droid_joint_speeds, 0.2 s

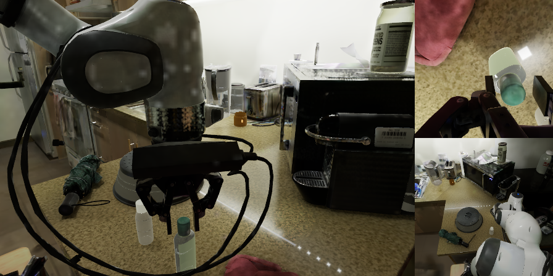R joints -9 -26 -20 -157 -11 132 -76, 329 -170 108, 1 0 -100, -84 54 0, 42. Camera 101 -495 409, 62 70 -34, 74 -67 -2

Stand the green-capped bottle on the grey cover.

[0.01, 0.01, -0.01, 0.01, 0.02, -0.01, -0.03, 0.99]
